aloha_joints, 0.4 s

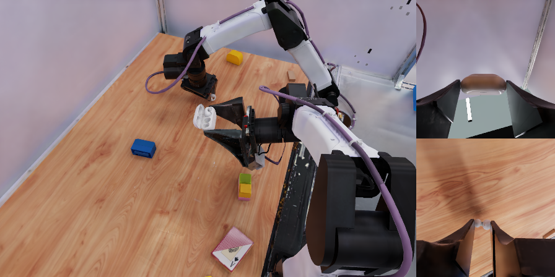R joints 21 130 102 -65 25 27, 386 -221 31, 11 -42 -90, -12 -91 40, 26. L joints -71 90 64 -48 -76 109, 260 78 254, 94 25 -25, -25 97 4, 68. Camera 128 441 700, 22 -57 -79, -93 -37 0
[-1.245, 1.568, 1.109, -0.829, -1.322, 1.897, 0.74, 0.364, 2.270, 1.787, -1.134, 0.438, 0.477, 0.28]

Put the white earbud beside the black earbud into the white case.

[-1.245, 1.568, 1.109, -0.829, -1.322, 1.897, 0.56, 0.555, 2.095, 1.416, -0.618, 1.034, 0.884, 0.23]
